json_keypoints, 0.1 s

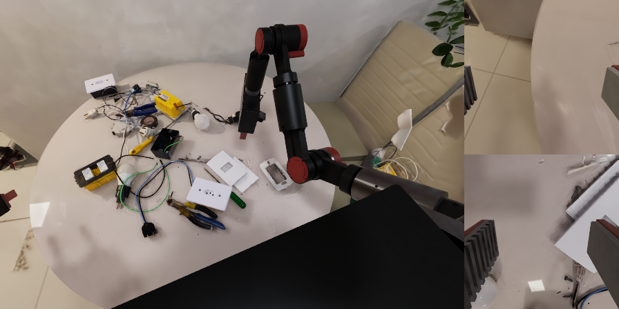R 526 -238 128, 9 6 -99, -89 46 -5, 48. L 541 448 131, 76 -1 -65, -1 -100 1, 70. Base. Head -22 55. Camera 104 -25 658, 53 -22 -82, -38 -93 0
{"right": {"points": [515.6, -245.1, 247.1, 555.9, -253.1, 129.4, 496.0, -222.2, 126.2]}, "left": {"points": [450.2, 449.3, 209.5, 540.4, 402.5, 131.5, 541.4, 492.5, 130.6]}, "base": [0.0, 0.0, 0.000], "head": [-0.383, 0.958]}

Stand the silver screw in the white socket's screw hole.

{"right": {"points": [515.9, -242.6, 229.8, 552.6, -255.8, 111.6, 499.2, -216.5, 109.3]}, "left": {"points": [450.2, 449.4, 209.5, 540.5, 402.5, 131.6, 541.4, 492.5, 130.5]}, "base": [-0.2, 0.0, 0.000], "head": [-0.383, 0.956]}
